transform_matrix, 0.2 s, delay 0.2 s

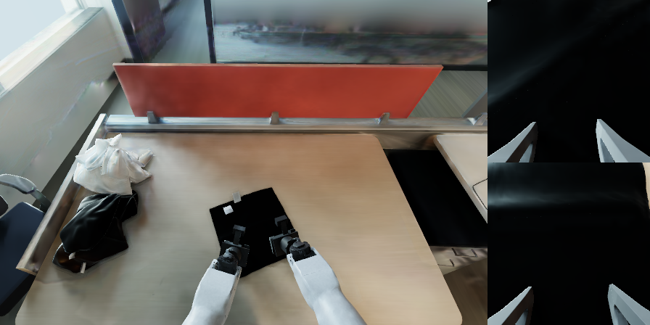R 531 -93 18, 59 21 -78, 32 -95 -1, 62. L 492 74 17, 59 -16 -79, -26 -96 0, 51. Base. Camera 157 59 974, 62 -1 -78, -1 -100 1
right matrix: 0.740 0.318 0.593 0.531 0.242 -0.948 0.206 -0.093 0.627 -0.009 -0.779 0.018; gripper: 0.062
left matrix: 0.763 -0.264 0.590 0.492 -0.211 -0.964 -0.159 0.074 0.611 -0.004 -0.791 0.017; gripper: 0.051
base: 0.000 0.000 0.000

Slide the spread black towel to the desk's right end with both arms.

right matrix: 0.760 0.307 0.573 0.523 0.239 -0.952 0.193 -0.096 0.605 -0.009 -0.796 0.011; gripper: 0.063
left matrix: 0.782 -0.257 0.568 0.486 -0.210 -0.966 -0.148 0.076 0.587 -0.003 -0.810 0.012; gripper: 0.052
